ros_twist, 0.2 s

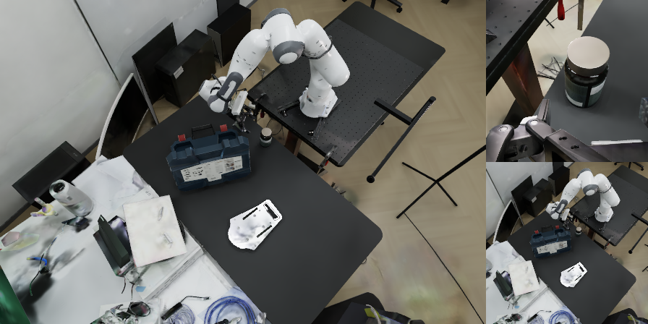R 319 -165 129, -33 69 -65, 91 41 -3, 84. Camera 1028 431 1520, -33 -31 -89, -68 73 0

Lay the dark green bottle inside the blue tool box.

twist: {linear: {x: -0.001, y: 0.006, z: -0.002}, angular: {x: -0.01, y: 0.01, z: 0.01}}
gripper: {position: 0.084}
